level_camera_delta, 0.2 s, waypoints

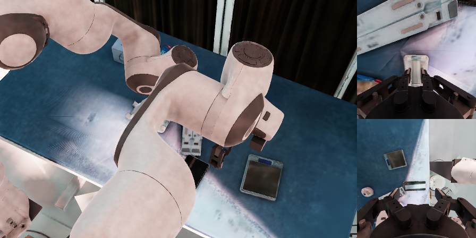R 114 893 493, -4 100 -1, -51 -3 -86, 85. L -59 1153 756, -24 97 11, -40 0 -91, 22. Camera 1193, 0 84 54, 100 0 0

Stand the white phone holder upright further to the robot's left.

L498498500500500500478
